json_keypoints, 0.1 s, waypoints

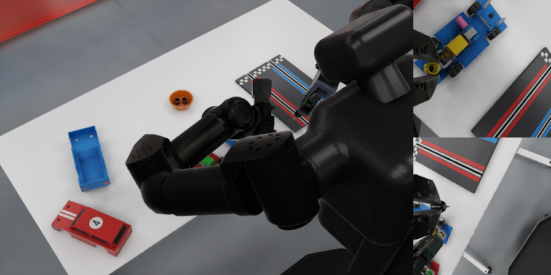R 312 -174 142, 29 17 -94, -51 86 0, 7. L 359 -54 44, 37 -28 -89, -64 -77 -3, 19. Camera -280 566 1170, 51 -36 -78, -59 -81 -1
{"right": {"points": [277.1, -194.3, 255.2, 318.4, -185.5, 142.1, 304.7, -162.4, 142.1]}, "left": {"points": [314.3, -21.0, 150.0, 346.5, -69.2, 43.1, 371.1, -39.3, 44.1]}}

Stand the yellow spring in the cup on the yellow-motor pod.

{"right": {"points": [276.5, -194.6, 254.7, 316.2, -182.8, 141.6, 306.0, -165.6, 141.6]}, "left": {"points": [315.7, -24.2, 147.7, 352.9, -67.4, 41.3, 369.5, -47.1, 42.1]}}
